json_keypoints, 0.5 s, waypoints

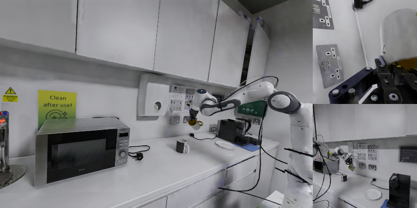R 713 82 269, 53 -34 -78, -78 17 -60, 9. Camera -132 960 489, 86 -50 -9, -49 -87 10
{"arm": {"points": [649.8, 122.9, 362.1, 724.3, 79.0, 277.6, 701.8, 84.0, 260.2]}}

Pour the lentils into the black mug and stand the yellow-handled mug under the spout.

{"arm": {"points": [643.2, 121.2, 364.2, 715.3, 81.0, 276.5, 699.7, 84.4, 264.4]}}
